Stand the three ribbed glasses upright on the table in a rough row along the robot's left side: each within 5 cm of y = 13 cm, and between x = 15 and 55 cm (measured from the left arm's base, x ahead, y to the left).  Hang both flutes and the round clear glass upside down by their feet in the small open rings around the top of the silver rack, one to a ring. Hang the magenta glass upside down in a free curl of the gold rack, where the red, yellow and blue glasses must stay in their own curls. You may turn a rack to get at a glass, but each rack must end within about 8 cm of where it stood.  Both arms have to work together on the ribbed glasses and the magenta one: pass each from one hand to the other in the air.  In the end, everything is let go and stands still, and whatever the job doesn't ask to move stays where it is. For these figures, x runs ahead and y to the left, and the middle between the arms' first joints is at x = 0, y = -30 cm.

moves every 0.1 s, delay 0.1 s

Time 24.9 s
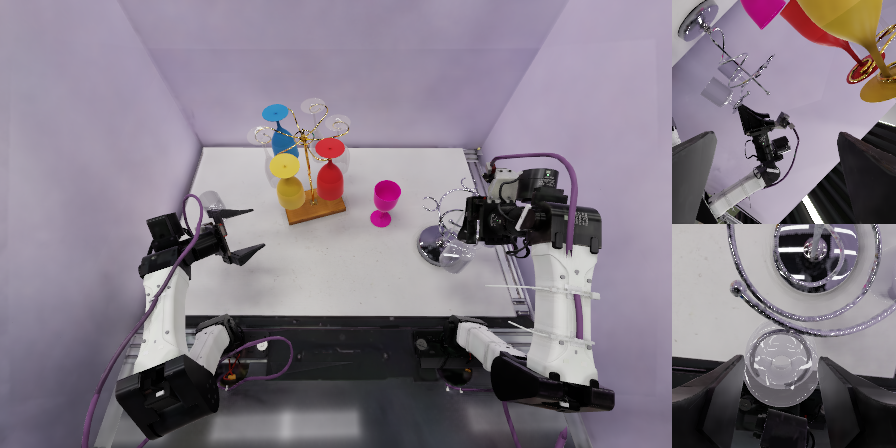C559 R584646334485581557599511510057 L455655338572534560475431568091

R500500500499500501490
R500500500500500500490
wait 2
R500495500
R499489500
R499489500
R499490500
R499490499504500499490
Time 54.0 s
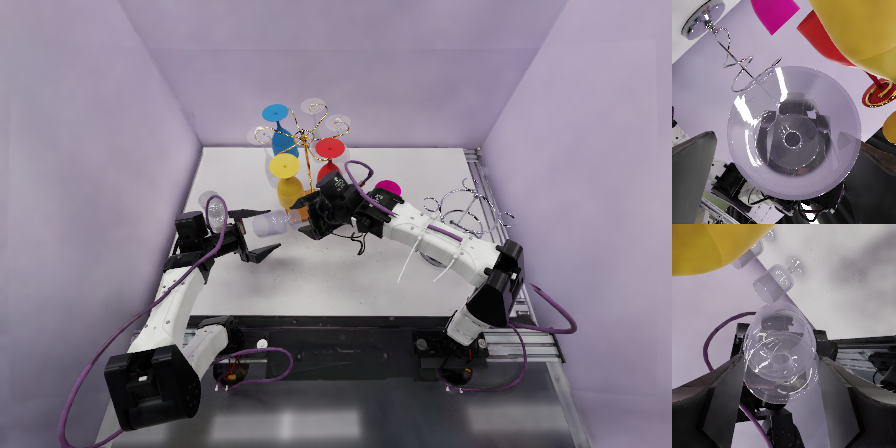C559 R480653347444568548533571438056 L464664344576534556475436573091

L497494512504496501500
L497495508503497501500
L497497505502498501500
L498497504
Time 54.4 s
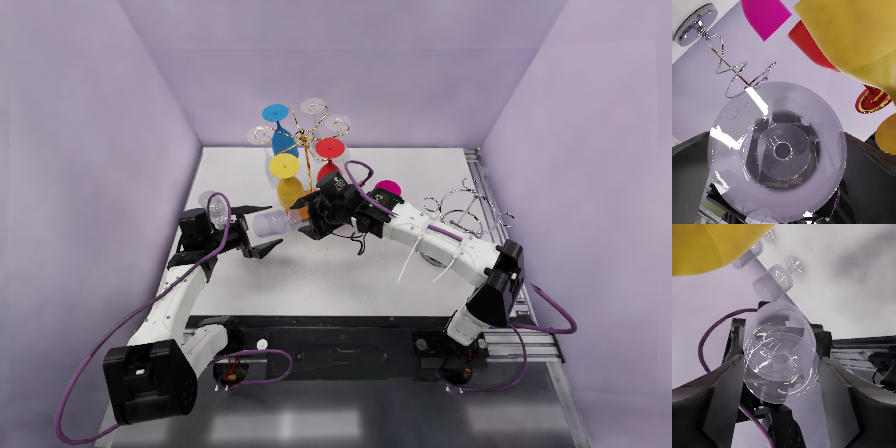C559 R480653347444568548533571438056 L464663346574533558474435571091

L498497504
L499498503
L499498502
L499498501
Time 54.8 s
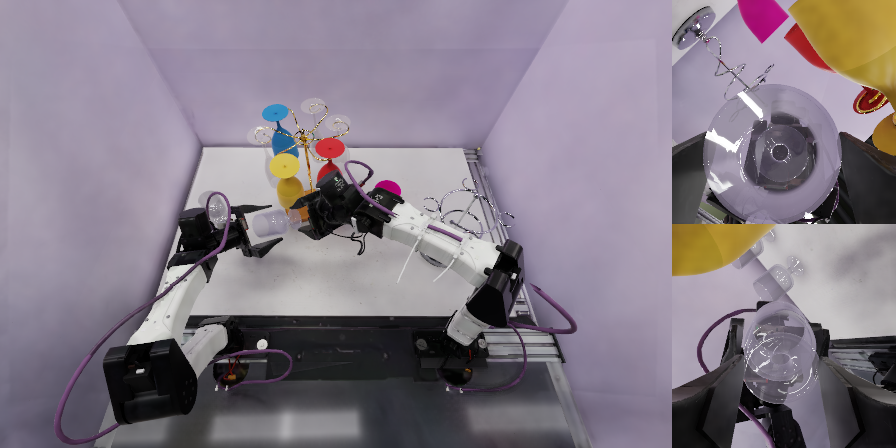C559 R480653347444567548532571438056 L464663347574533559473434570091

hold
hold
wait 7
L500498500500500499468
L501499500500500499468
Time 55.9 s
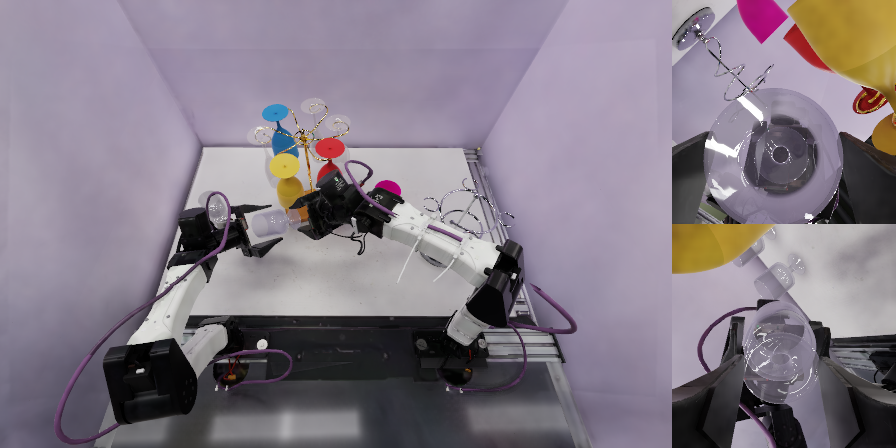C559 R480653347443567548532571438056 L464663347574533559473434570086

L501499500500500500477
L501499500501500500492
L500499500501500500492
L500499500501500500492
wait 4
R500500500500500500530
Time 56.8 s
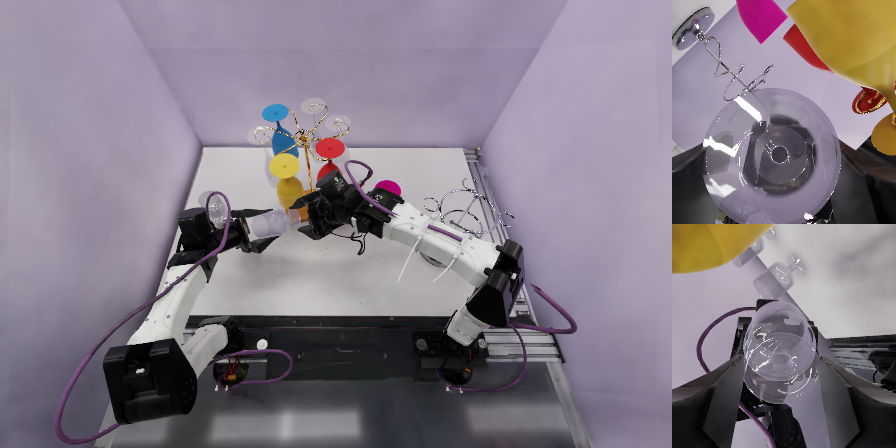C559 R480653347443567548533571438056 L464663347574533559473434570067

R500500500500500500530
R501501500500500500525
R503505498
R504506498498500498500
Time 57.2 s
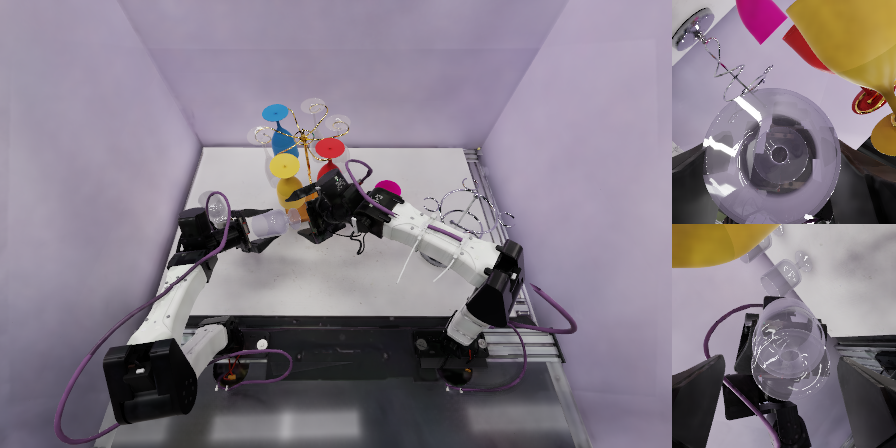C559 R479651347442565549531573439085 L464663347573533560473433570067

R504507497498500497500
R504506498498500498500
R510499493498500497500
R516491488498500497500
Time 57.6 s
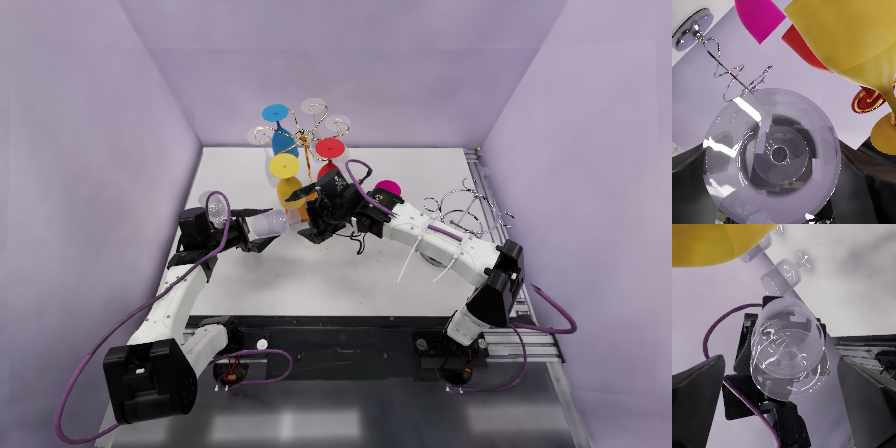C559 R479651347442565549531573439085 L464663347573532560473433569067

R528481483500500497500
R535471480501500497500
R551473486507500493500 L495504499502499504490
R565482495511500488500 L489507498505498509490
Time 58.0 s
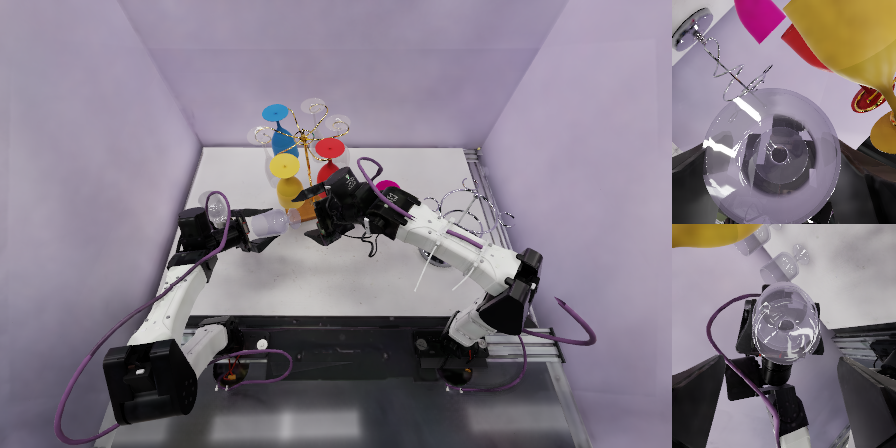C559 R487642341441564549531574440085 L464663347573532560473433569067

R578492503515500482500 L478513496511497519490
R589502510518501477500 L468520495516495527490
R593506511519501473500 L459526493518495536490
R592507509519500471500 L455530492519497542490
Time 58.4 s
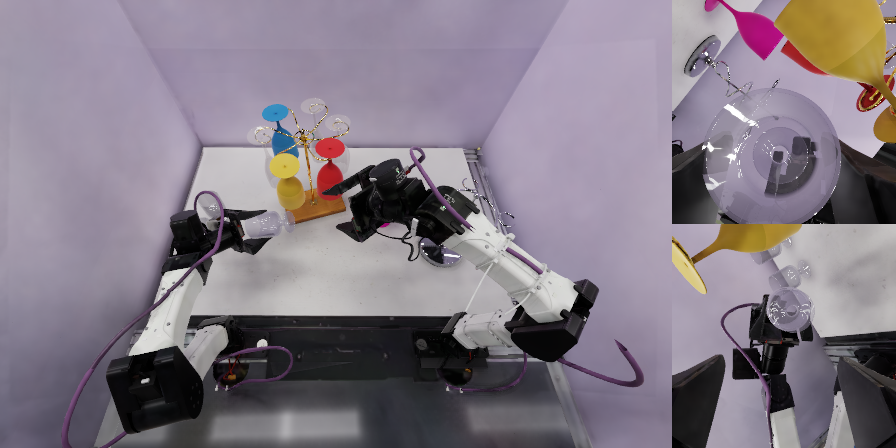C559 R507633342446560559536580451085 L457664347566535567482421559067

R591506508518501469500 L452534489517499547490
R591507507518501468500 L451534488515500550490
R591508506516502466500 L450532487512501553490
R591508506514503464500 L449529486510502554490
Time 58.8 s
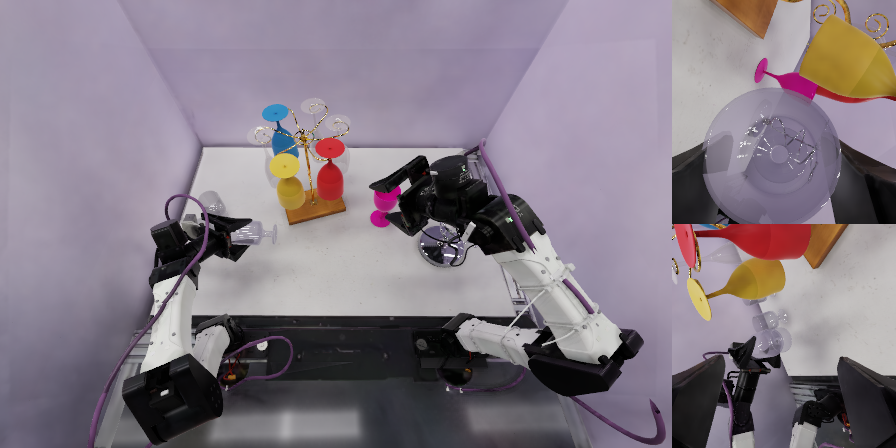C559 R538627344462554575552580469085 L440673345542545579519411541067

R590505505512504463500 L447528486507503555490
R589504504510505462500 L444527486504502556490
R589498503509506462500 L442526485501502556490
R587492501508506463500 L441526484498501556490
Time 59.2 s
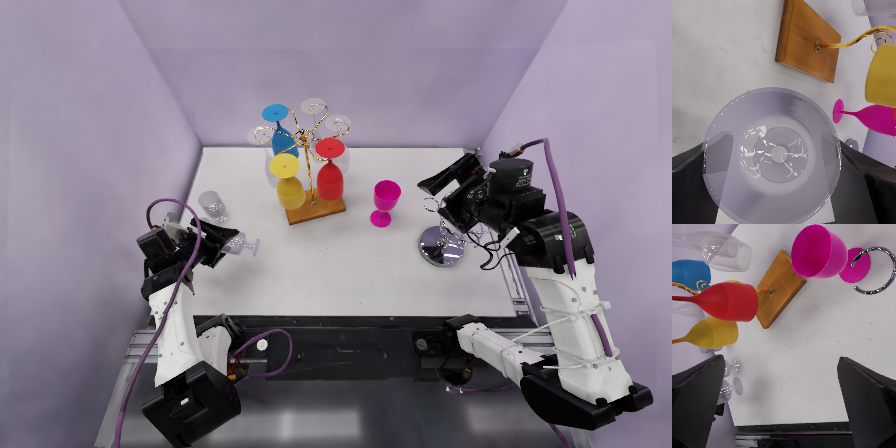C559 R566625345487550585571565472085 L424679343516552584561428533067

R585487500507507463500 L439528482495500555490
R583486501505508463500 L437530481493499555490
R582485502502509463500 L439526483493498551490
R583481504502510464500 L441519486494497549490
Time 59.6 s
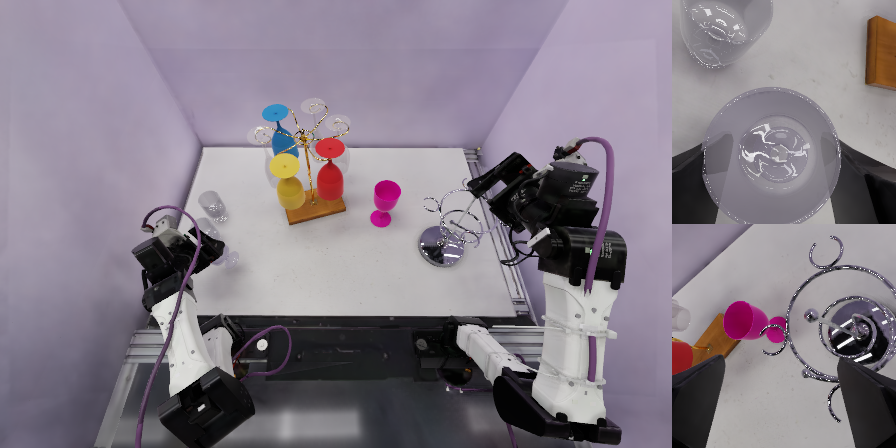C559 R589620343512545588582546466085 L409686338492556582585460535067

R585476506502511465500 L454519491496498538490
R587474507502512466500 L464522495497498529490
R579474508502511469500 L475521498498498519490
R573475510502510471500 L481518500499498513490
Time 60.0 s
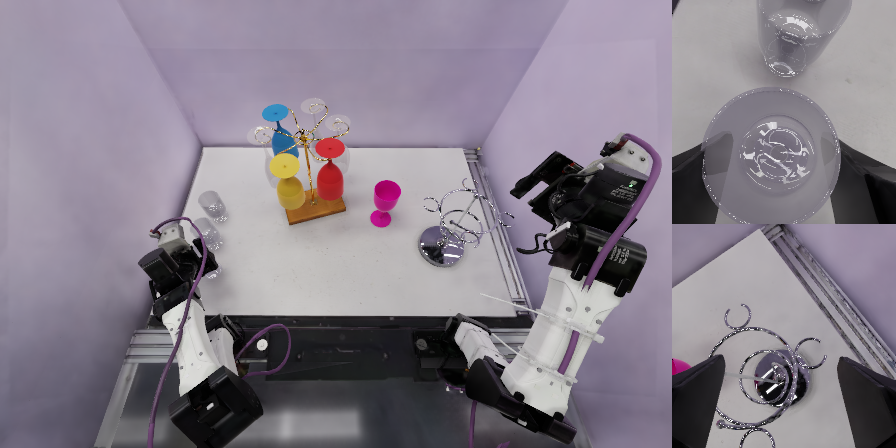C559 R616614340542534584585518450085 L398695334473555579592492537067

R557480511501507477500 L485510502501498510490
R547485511500506482500 L487507502501499508490
R531492509500503488500 L489503502501499507490
R521498509499501492500 L490501501501499506490
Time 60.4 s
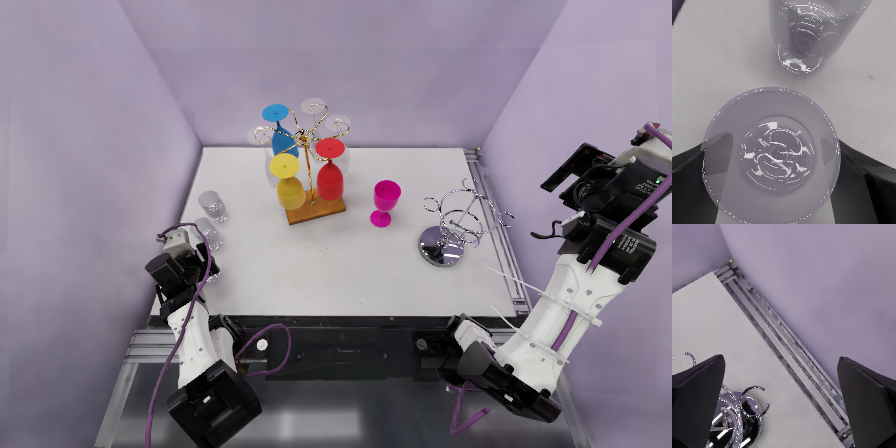C559 R628609342552525581583506445085 L397698334471554579593495537067

R515502508499500495500 L491499501500499505490
R512505508498500497500 L492500500500499505490
R512506508 L493500499499499504490
R511506507 L493500499499499504490
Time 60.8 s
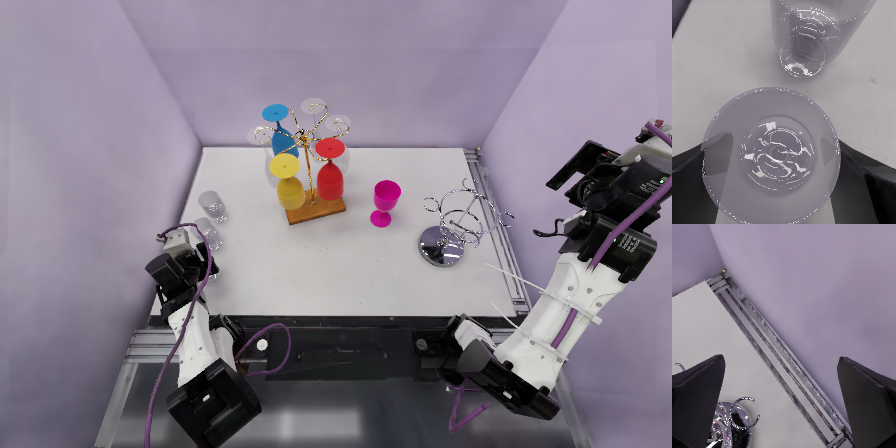C559 R630607342554522581583502444085 L396698335470552580593496537067

R510506507 L493501499499498503490
R507506505 L495501499
R503502502 L497501499
hold
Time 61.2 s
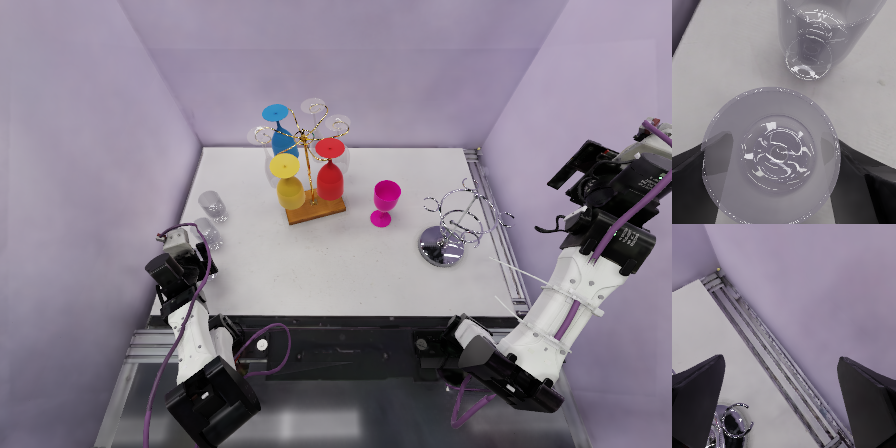C559 R632609344554523581583500444085 L395698335468552579593499538067

hold
hold
hold
hold
L501500500500501500525
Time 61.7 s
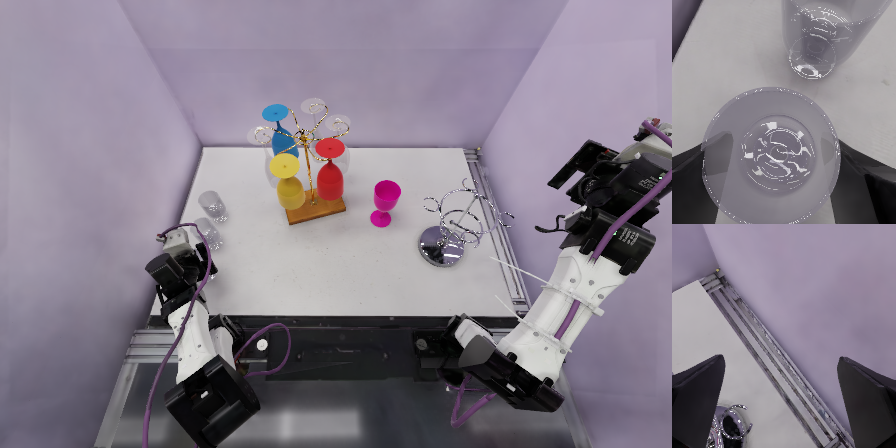C559 R633609344555523581583500444085 L394698334468552579592499538067

L501501500500501500525
L501501500500501500521
L502503498
L502505497
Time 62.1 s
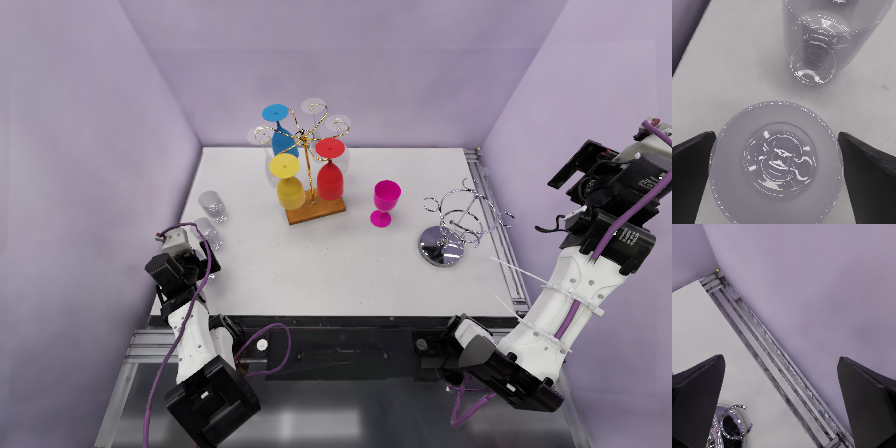C559 R633609344555523581583500444085 L394697335467550580592500538091

L502505497
L503505497
L506499491
L509492483498500498500
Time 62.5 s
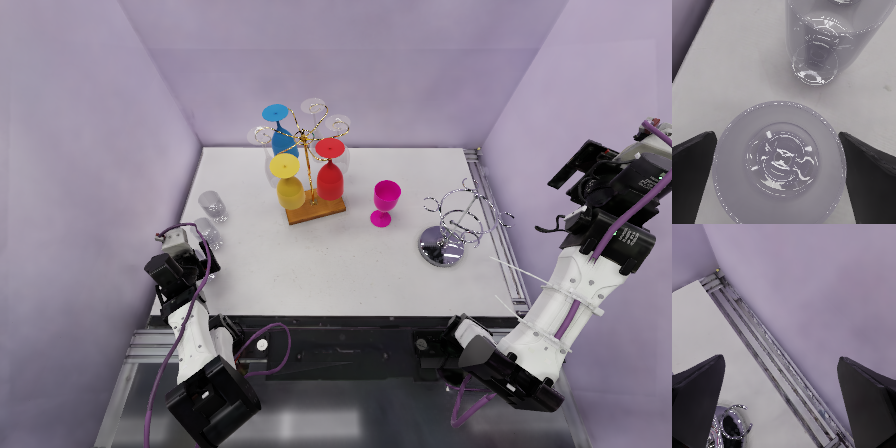C559 R633609344555523581583500444085 L394697335467550580592500539091

L513481473
L516473466
L520462473497502497500
L524453483496505497500
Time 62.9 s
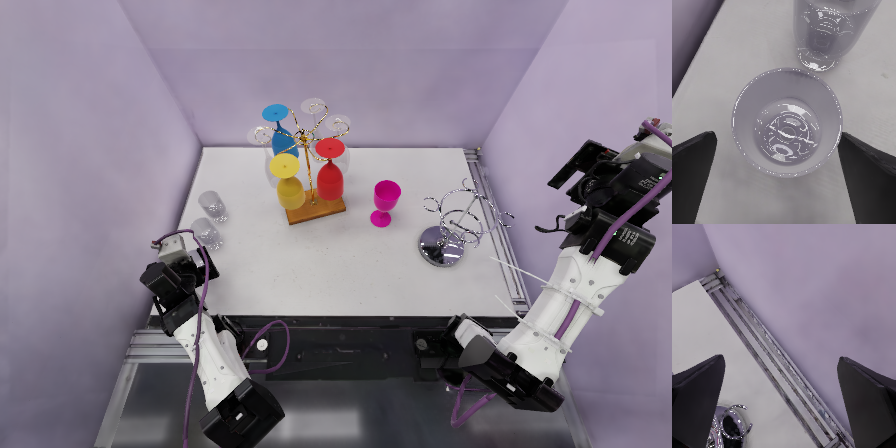C559 R633609344555523581583500444085 L395691327463547580591502541091

L532447504495509494500
L536441519495511493500
L537439532496511492500
L533440537496506492500
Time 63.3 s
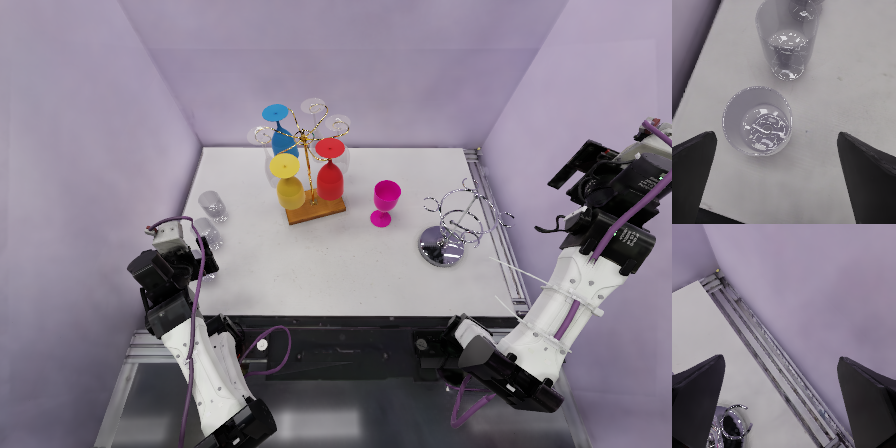C559 R632609344555523581583500444085 L404673330474549583596501529091

L530441539498502492500
L530440542500500493500
L531440545502497494500
L532441547503496495500
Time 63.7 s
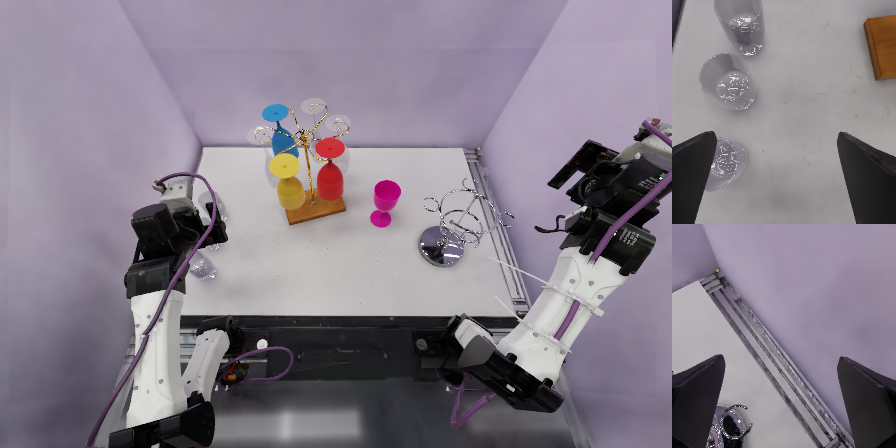C559 R632609344555523581583500444085 L417656344488553584599496516091

L534442548503495496500
L532442549504494497500
L533445551505493498500
L534445551506492499500
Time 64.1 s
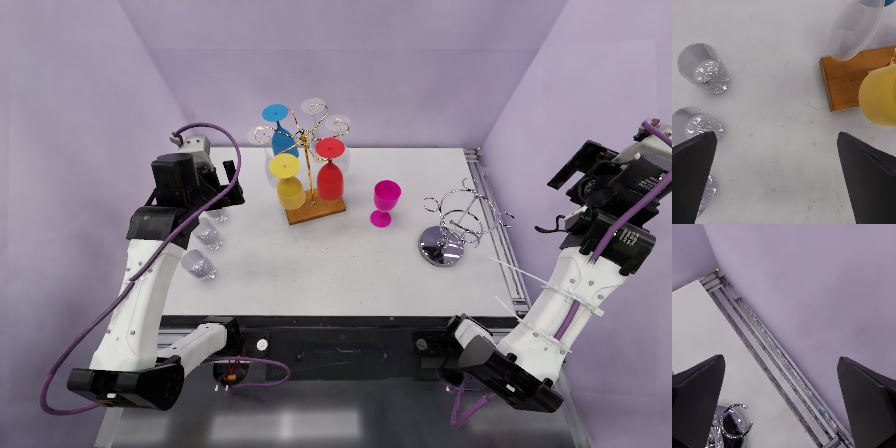C559 R632609344555523581583500444085 L431639364493553585599493513091

L534450554507491501500
L534454556507490502500
L529464554507488505500
L524471551507487507500
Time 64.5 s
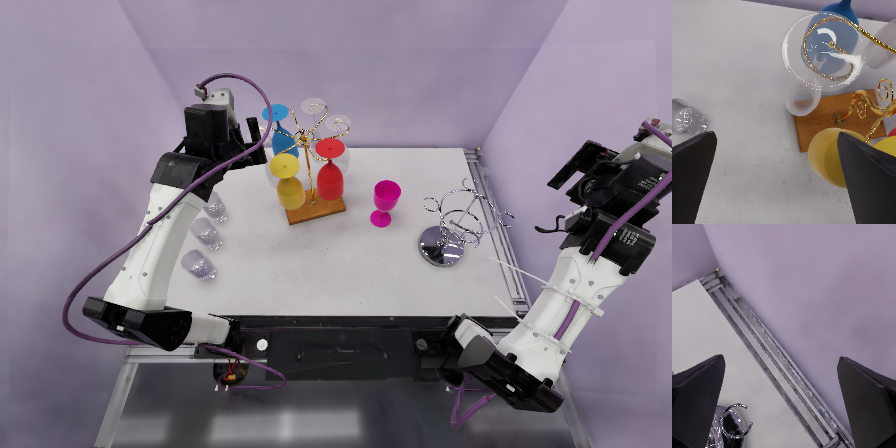C559 R632609344555523581583500444085 L444626384490548587599494515091

L515480539505488507500
L508484528505489506500
L501487512504491504500
L497486502504493502500
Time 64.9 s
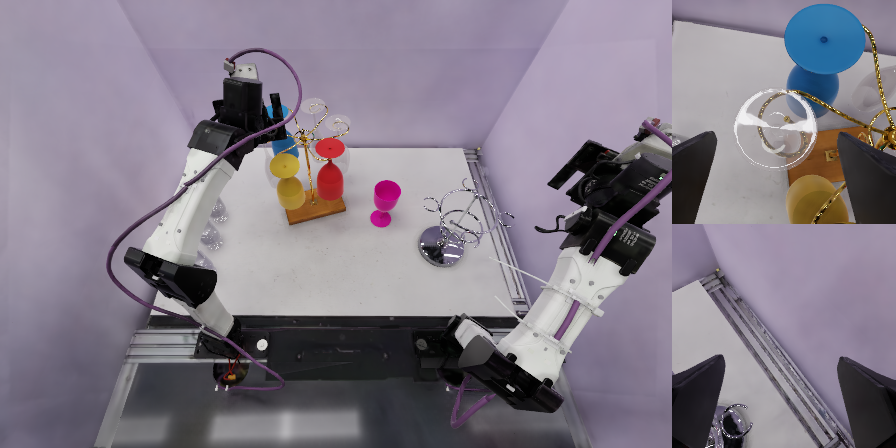C559 R632609344555523581583500444085 L449625397481545587598500521091

L498486497503495501500
L498485497503496500500
L500487497503497500500
L500490497502497500500
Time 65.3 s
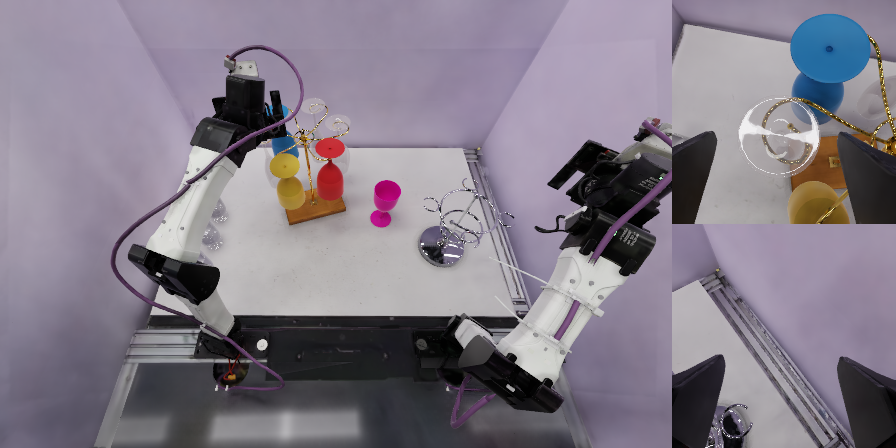C559 R632609344555523581583500444085 L449623396479544587597501523091

L501494498502498500500
L501495499
hold
hold
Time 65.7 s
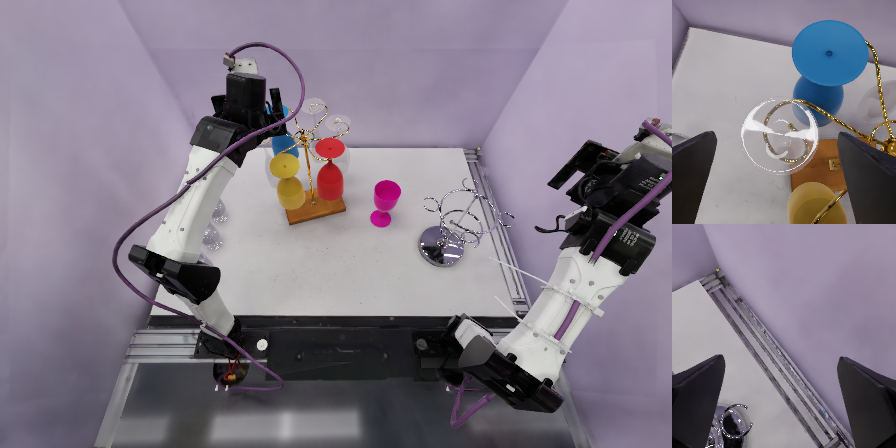C559 R632609344555523581583500444085 L449621396477542588597501525091

hold
hold
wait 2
L498507505503500498495
L496515510505500496495
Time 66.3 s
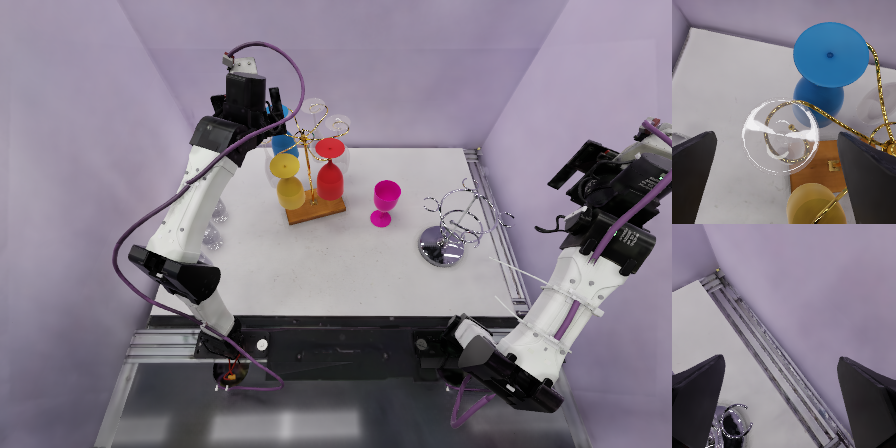C559 R632609344555523581583500444085 L449621396477542588597501526090

L495521513507500496500
L496518512509500495500
L496506509510500494500
L496498506510500494500
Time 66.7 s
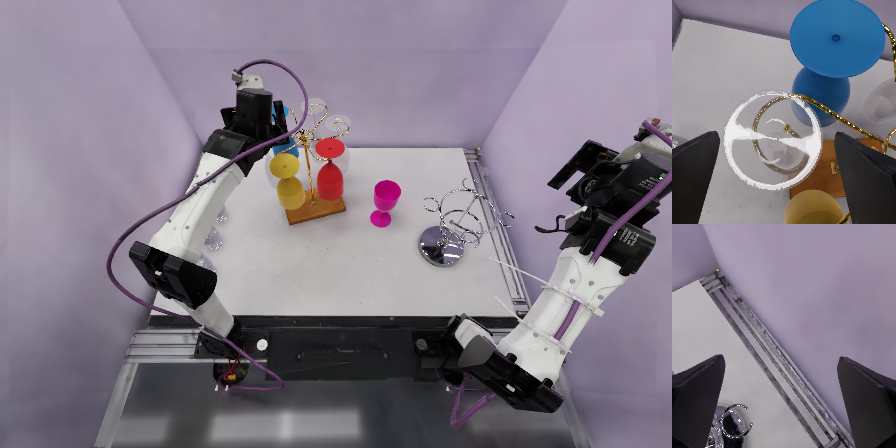C559 R632609344555523581583500444085 L449633399476542588597500526086

L497491503509501495500
L496491501507501496500
L496492500505501497500
L495494499504501498500
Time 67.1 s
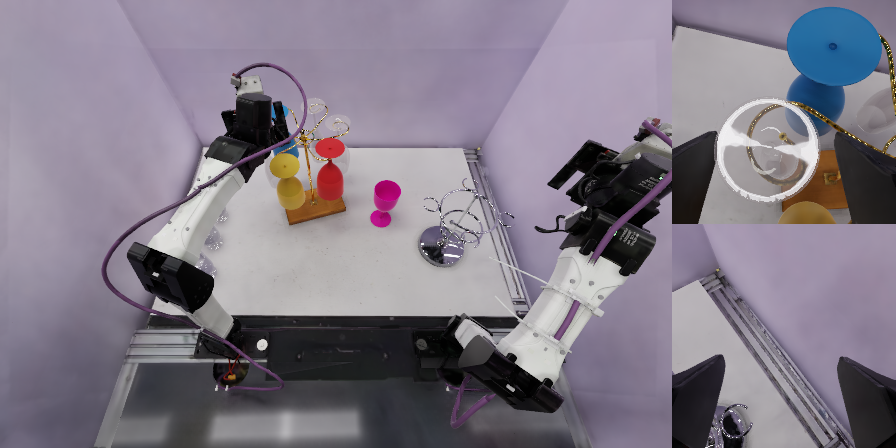C559 R632609344555523581583500444085 L449632400477538590596497526086

L495496498503501498500
L495497498502501498500
L495496498
L498496499
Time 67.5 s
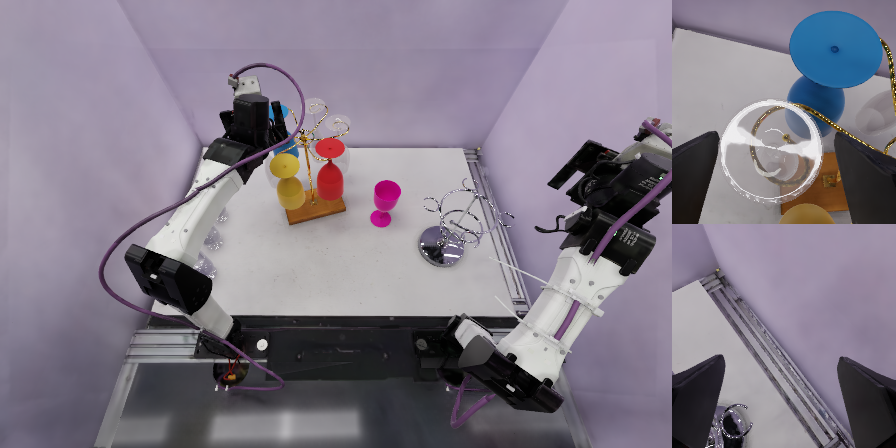C559 R632609344555523581583500444085 L448631400478537590596495526086

hold
L501502500
L501504500
L500503500
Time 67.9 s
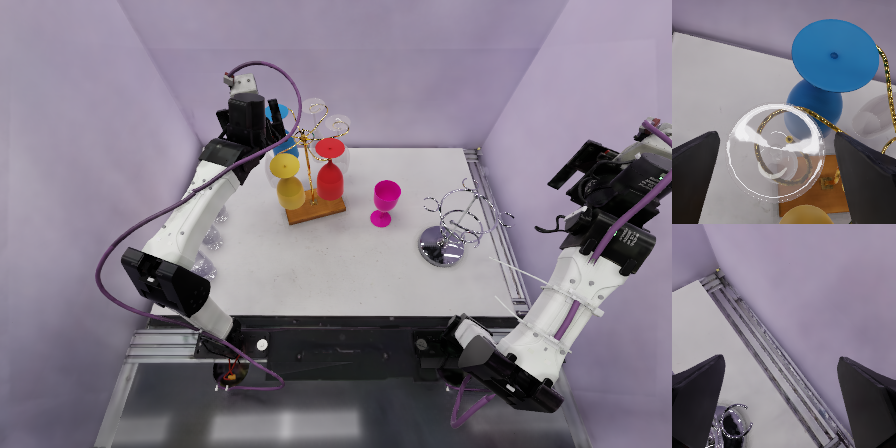C559 R632609344555523581583500444085 L448630400479536591597493525086

L500503500
hold
hold
L500501500500500501472
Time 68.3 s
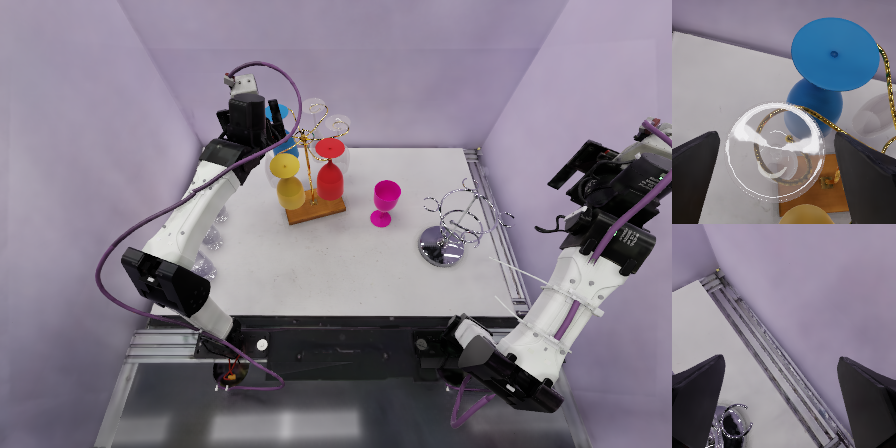C559 R632609344555523581583500444085 L448630400479536591597493525086

L500501500500500501472
L500501500500500501480
L500501500500500500489
L500501500500500500489
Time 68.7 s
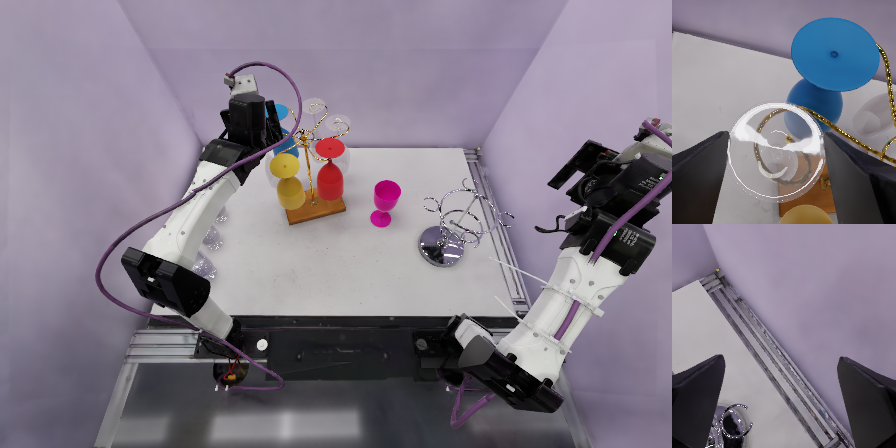C559 R632609344555523581583500444085 L448630400479536591597493525070

L500501500500500500489
hold
hold
L500495499
